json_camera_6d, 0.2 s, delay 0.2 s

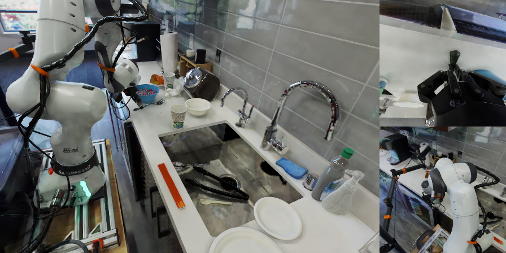R -292 -120 1239, 29 63 72, -57 -49 66, 15. Camera 803, 6 -82 -56
{"arm": {"position": [-0.292, -0.120, 1.239], "rotation": [-0.772, 0.597, -0.218, -0.568, -0.494, 0.659], "gripper": 0.015}}

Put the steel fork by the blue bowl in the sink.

{"arm": {"position": [-0.272, -0.134, 1.189], "rotation": [-0.772, 0.596, -0.219, -0.568, -0.493, 0.659], "gripper": 0.000}}
